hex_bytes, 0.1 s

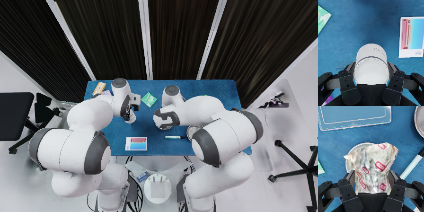R 63 1083 520, -2 100 6, 51 6 -86, 61. L -180 1046 516, 0 100 0, -3 0 -100, 58. Camera 1199, 1 88 48, 100 -1 0

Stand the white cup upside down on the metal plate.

80180A8A07F87FC7FF4848008008008008008004F6
